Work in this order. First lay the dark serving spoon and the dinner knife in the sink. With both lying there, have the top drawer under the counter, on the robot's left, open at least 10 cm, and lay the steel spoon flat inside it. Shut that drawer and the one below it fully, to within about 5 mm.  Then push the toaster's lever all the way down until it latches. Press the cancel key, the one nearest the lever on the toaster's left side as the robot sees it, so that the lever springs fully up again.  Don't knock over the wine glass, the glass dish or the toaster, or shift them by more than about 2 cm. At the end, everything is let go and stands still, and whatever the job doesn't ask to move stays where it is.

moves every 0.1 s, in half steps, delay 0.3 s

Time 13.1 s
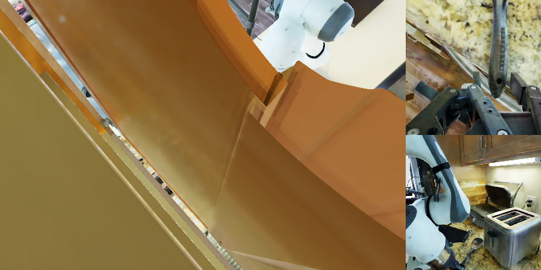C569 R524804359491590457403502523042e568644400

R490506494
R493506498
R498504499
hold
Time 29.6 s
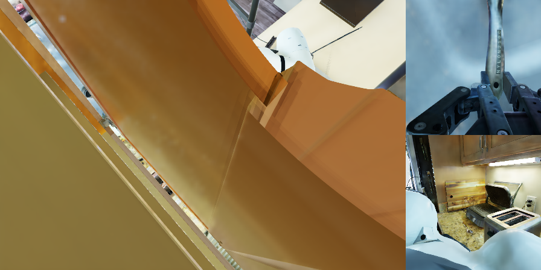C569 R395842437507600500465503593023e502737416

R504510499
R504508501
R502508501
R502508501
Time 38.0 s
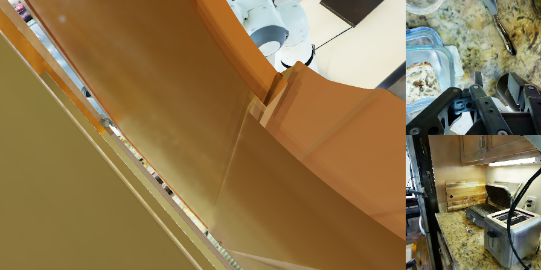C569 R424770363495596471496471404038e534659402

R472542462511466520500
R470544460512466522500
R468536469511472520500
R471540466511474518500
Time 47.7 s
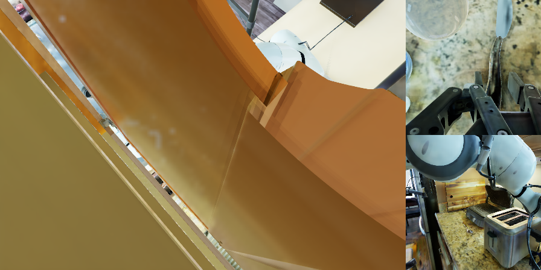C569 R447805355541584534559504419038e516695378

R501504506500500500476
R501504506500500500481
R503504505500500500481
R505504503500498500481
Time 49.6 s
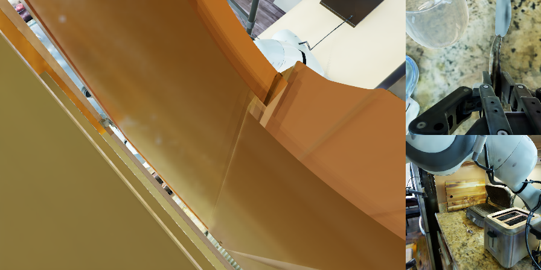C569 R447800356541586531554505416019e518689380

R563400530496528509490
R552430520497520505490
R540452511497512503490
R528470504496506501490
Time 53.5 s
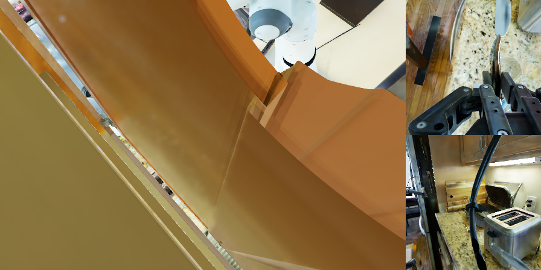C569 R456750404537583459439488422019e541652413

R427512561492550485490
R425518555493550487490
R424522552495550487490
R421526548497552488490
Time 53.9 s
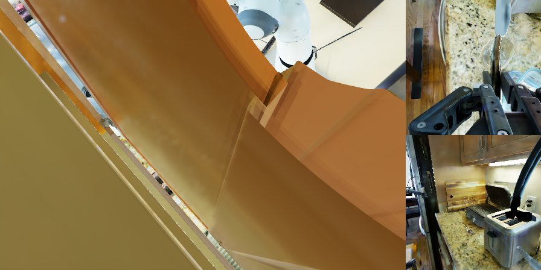C569 R448750414529579446421488440019e535656417

R418530545498552490490
R413536542500554492490
R413540540502556493490
R412544536503556495490
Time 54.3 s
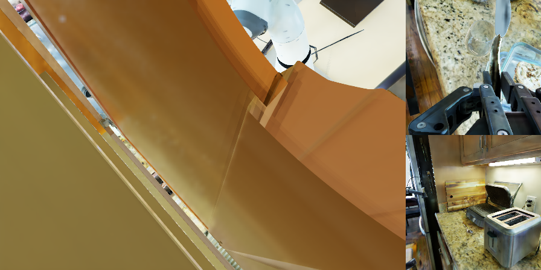C569 R439753421517575436408490463019e530660420

R413546532505556495490
R416550525505556495490
R421554522505558495490
R423558515505558497490
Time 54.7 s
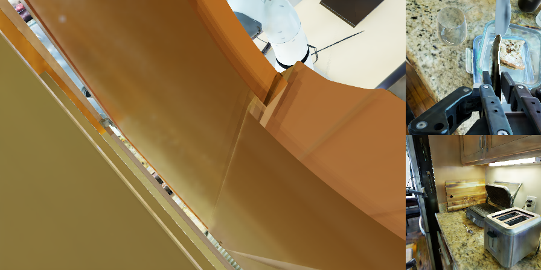C569 R428757425501574433401492490019e527663422

R424560510505558497490
R425562506507556496490
R425564506507556496490
R425564506507554496490
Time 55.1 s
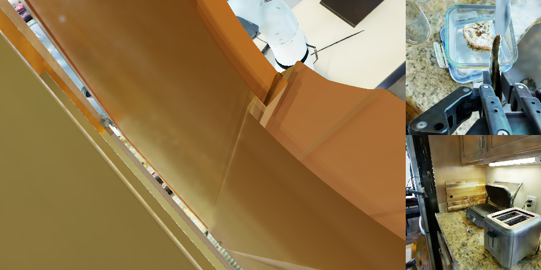C569 R416763429483575436402493518019e525665421

R427566506508554498490
R430566507508550498490
R432564508508546498490
R432564508510544498490
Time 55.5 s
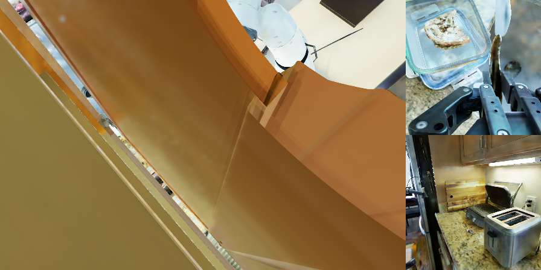C569 R406771430467577445410493544019e523667417

R428564509510542498490
R422568509510542500490
R416572510510540500490
R412580511513538501490
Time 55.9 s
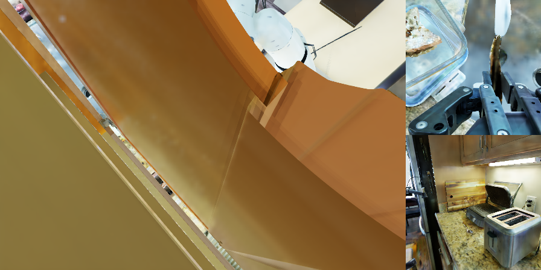C569 R397779430457579457423492563019e519671413

R408584512515536501490
R412582511515532501490
R412584511516528500490
R413586513518526500490
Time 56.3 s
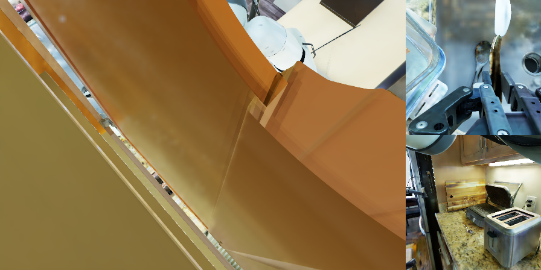C569 R389788432451582471436488576019e514679408

R423578515518520500490
R426580516520516499490
R428582516520514499490
R433580514520510499490
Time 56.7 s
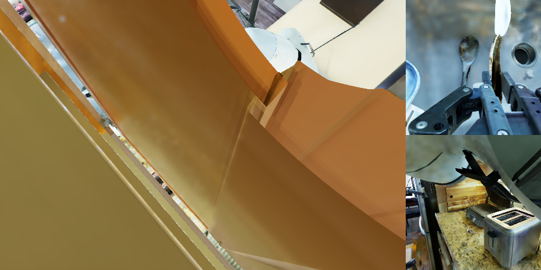C569 R379798433448584483447484583019e508692404

R439580513520508497490
R449576509517508496490
R456572507516508496490
R467570502511506493490
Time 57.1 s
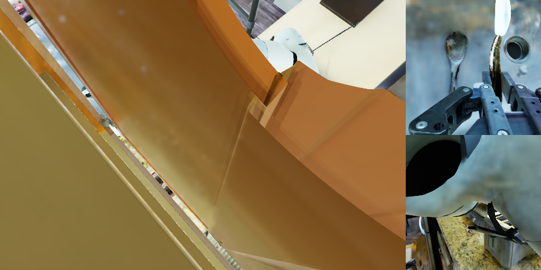C569 R372807434449586494453478585019e504705402

R475570500508504490490
R485570498505504486490
R493572498502506485490
R501574496498506482490
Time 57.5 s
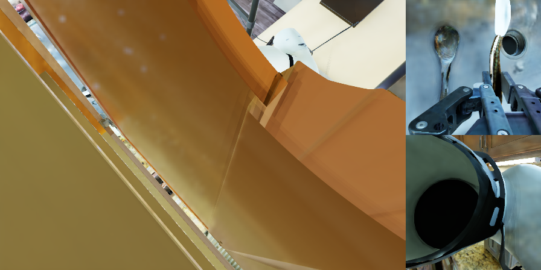C569 R368815436451587502456473586019e502718402

R509574496495506481490
R517572496492506477490
R524570496492508477490
R528566497490508476490
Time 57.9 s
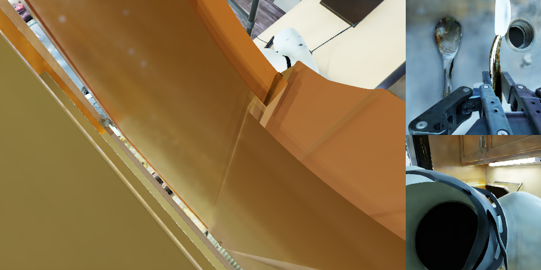C569 R368823435458591505457475587019e502726404

R532564494490508476490e501550555
R535560493488508476490
R539556492486508477490
R541550490484508477490
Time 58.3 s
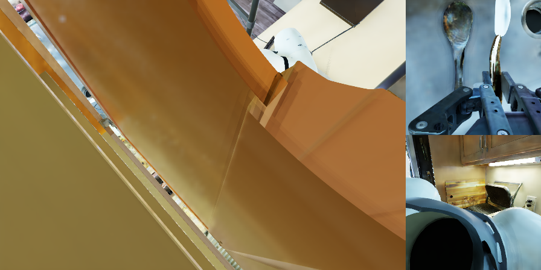C569 R372830434468595503459484590019e502731407

R543548489484508477490
R544546487484510477490
R547546489483510480490
R547542489483510480490
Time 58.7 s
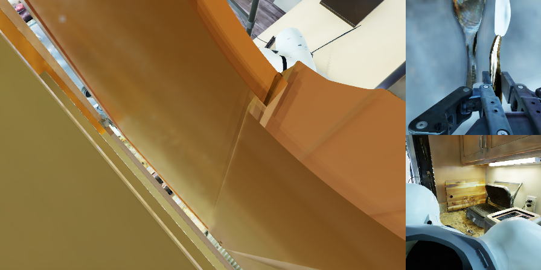C569 R378836434480598499461493592019e502734411

R545540489483510480490
R533532490488506484490
R529528491489506488490e503518530
R529528491489506488490e503514528
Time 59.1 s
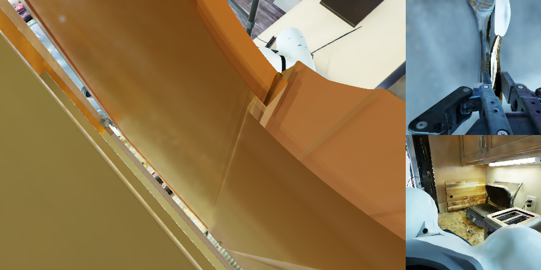C569 R384840432489599492466504594019e502735414

R529526491489506488490
R521514495489504490490
R519508495489504490490
R521508495491504490490
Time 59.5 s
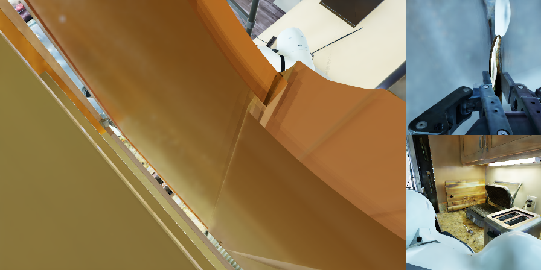C569 R388844431495599488469509595019e502737416

R525512494491504490490
R528516495491506490490
R527516493491504490490
R526516496491504490490
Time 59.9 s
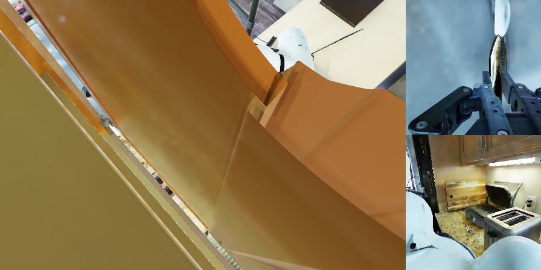C569 R390844431497599485471513595019e502737418

R522514497494502491490
R517512496494502493490
R516510496495502495490
R514510497495502495490
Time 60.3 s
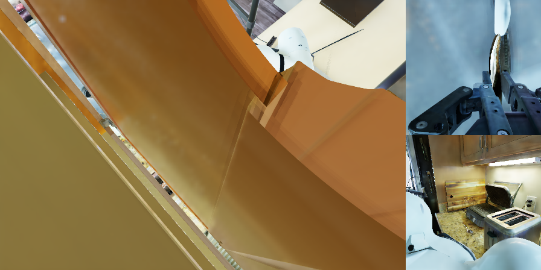C569 R392845430499599484473516595019e502737418

R512508499e501506512
R508506500
R504502501
hold
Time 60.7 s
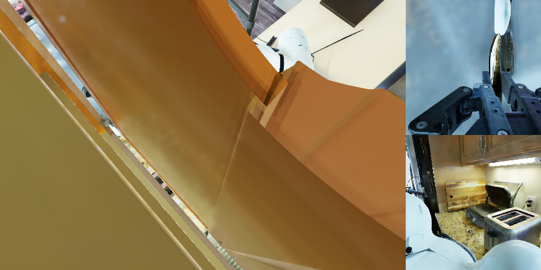C569 R393846430500598482474518595019e502737419

hold
hold
R498498499502500500518
R498498500502500500518
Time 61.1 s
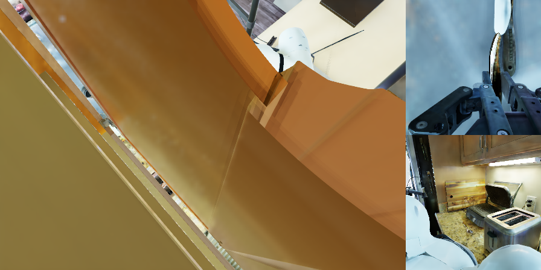C569 R394847430502598481474519595019e502738420

R498500500500500500518
R498502500500500500510
hold
R499504502
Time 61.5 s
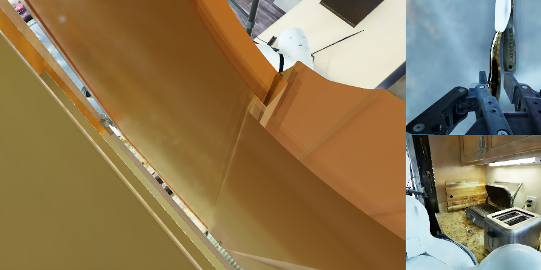C569 R394846430502598481474519595032e502738420

R499504502
R500506502
R500506500
R500506500
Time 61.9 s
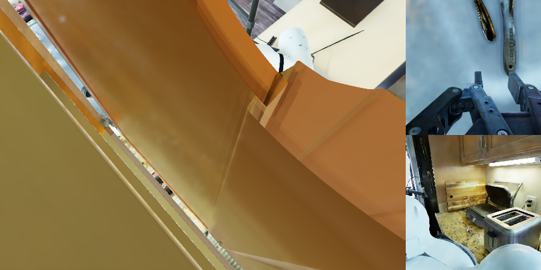C569 R394846430502598481474519595037e502738420

hold
hold
R488496503501496506500
R478492503503494512500
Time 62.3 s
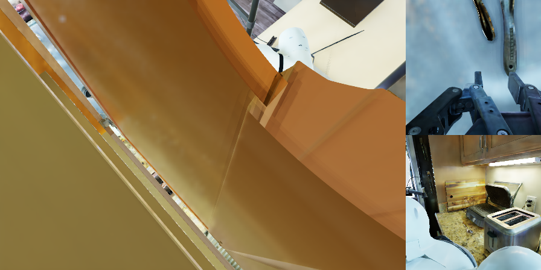C569 R394846430502598481474519595037e502738420

R470490505502490516500
R464488505503488520500
R461486501503486522500
R459484500501486522500
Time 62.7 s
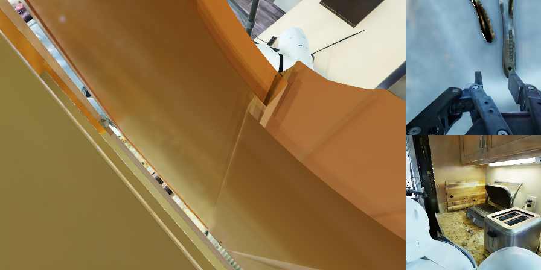C569 R393846430501598481473518595037e502739420

R458480496502484524500
R456478496502484524500
R455476494504484524500
R456474496504484524500
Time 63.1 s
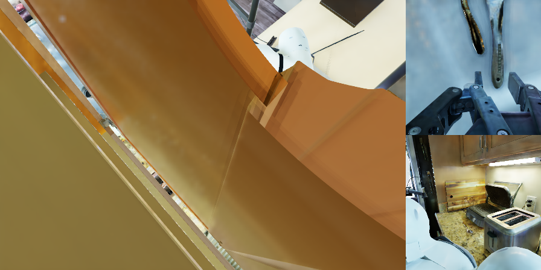C569 R387845432493598484466513593037e502739420

R455470494506482525500
R453468495508482525500
R456466496510484522500
R458464498511484520500
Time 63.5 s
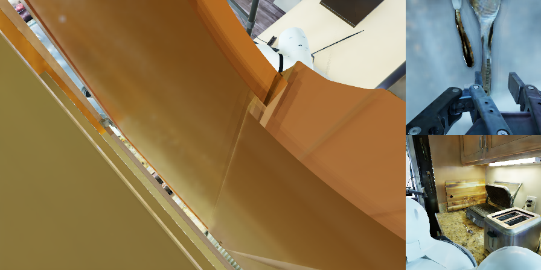C569 R381842433484598487459506591037e502739420

R459460502517484518500
R458458506521484518500
R464458511527484516500
R466458512530484513500e495474481
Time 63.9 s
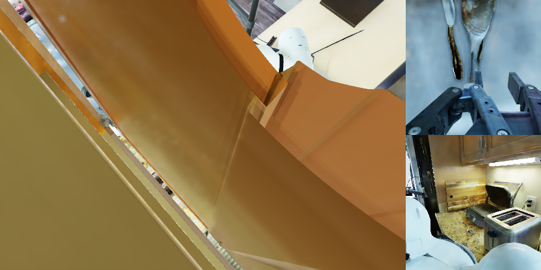C569 R374838433475596490452497588037e502739419

R472460513531486511500
R478460512529490507500
R483458508526494506500
R487458507528496504500
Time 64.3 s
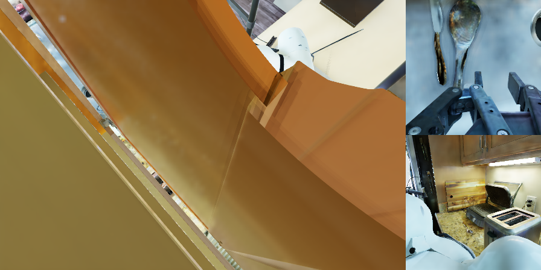C569 R369833435468595500447482583037e502738417

R492452508529498501500
R497448511529498501500
R502438510527498500500
R511432512522498497500
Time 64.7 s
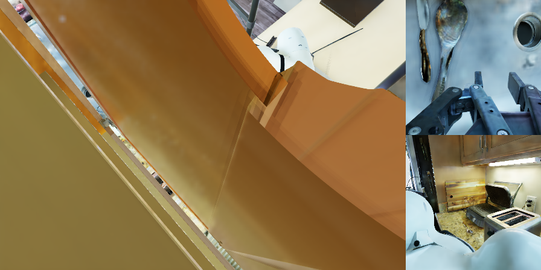C569 R366828436466593511444471577037e502737415

R519424510517500496500
R525420508513500495500
R538408503509498494500
R549398498504498493500
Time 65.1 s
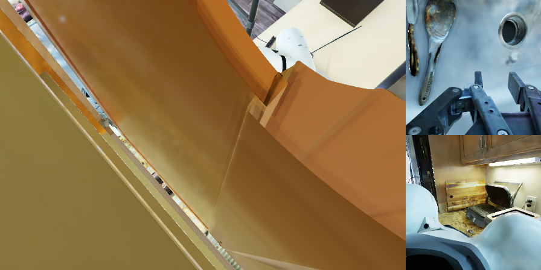C569 R364821437465591521442461572037e502733411

R564380491497494488500
R578364483490492486500
R593354477482490484500
R607352467475490481500
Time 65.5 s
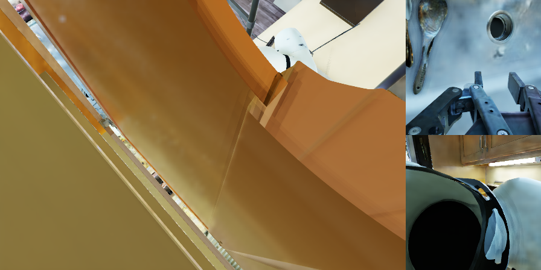C569 R365809437466591525442459570037e502721406

R597398466477492483500
R599408457471492484500e558350500
R599414451468490485500e560360510
R594418454469490485500
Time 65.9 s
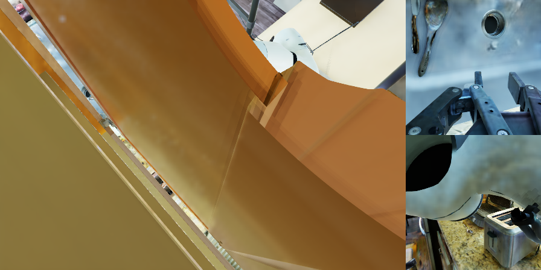C569 R370787438469593521439464570037e505702403

R587418460472490486500
R570442466477490491500
R555470472484492494500
R544494477489494497500
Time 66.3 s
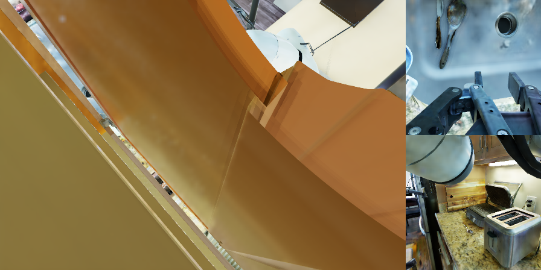C569 R378774434474596510436475573037e510688403

R536506481491494496500
R531506482493494498500
R527502483493494498500
R526500487494496499500
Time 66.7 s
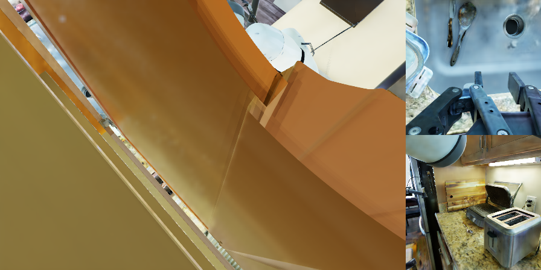C569 R382768432476597504435480573037e513681405

R523502494
R518508500
R511512503
R501512504
